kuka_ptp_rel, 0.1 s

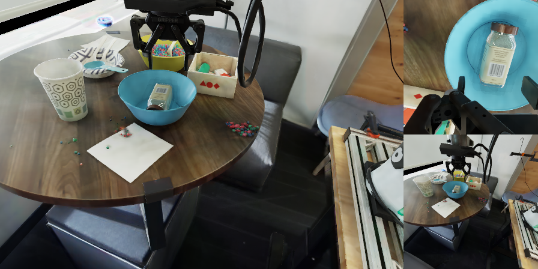R joints -6 9 14 -115 -6 125 77, 585 63 118, 0 -4 -100, 92 40 -1, 71. Camera 366 515 372, 20 -72 -67, -93 -34 9

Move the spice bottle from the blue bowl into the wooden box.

PTP_REL {A1 0.04, A2 0.41, A3 0.02, A4 0.15, A5 0.11, A6 0.20, A7 0.49}
GRIP(70.7)
